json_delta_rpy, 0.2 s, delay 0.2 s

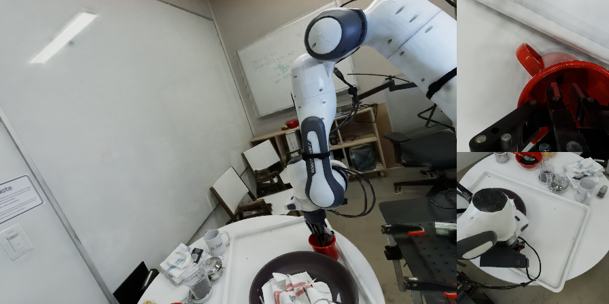R 396 -137 56, -1 1 -100, -61 79 2, 15. Camera 301 570 649, 40 -89 -21, -88 -32 -34

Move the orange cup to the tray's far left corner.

{"arm": {"position": {"x": 1.4, "y": -0.9, "z": -1.0}, "grip": 0.18}}
